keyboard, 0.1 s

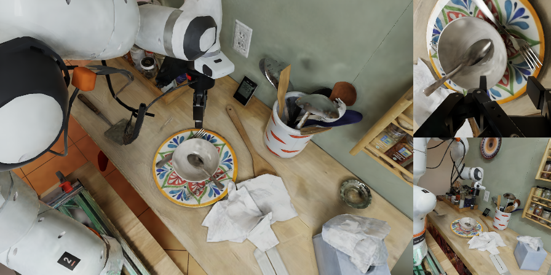R -14 679 439, -3 93 -36, 9 36 93, 52. Camera 824, 1 87 49, 100 -1 0

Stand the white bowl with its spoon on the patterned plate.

> r5 i1 z36
